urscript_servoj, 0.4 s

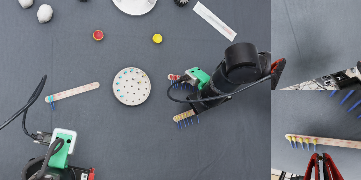R joints 16 150 -73 -4 -90 57, 307 -151 41, -38 -1 -93, 34 -93 -13, 4. L joints -14 125 -19 38 86 -91, 198 193 122, 11 -23 -97, -23 -95 20, 99. Camera 300 191 719, 9 -24 -97, -3 -97 24
servoj([0.2870, 2.6123, -1.2796, -0.0651, -1.5656, 0.9983]) # right
rq_move(244) # right
servoj([-0.2451, 2.1745, -0.3242, 0.6599, 1.5077, -1.5960]) # left
rq_move(0) # left

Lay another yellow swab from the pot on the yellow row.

servoj([0.2574, 2.6184, -1.3106, -0.0952, -1.5576, 0.9751]) # right
rq_move(255) # right
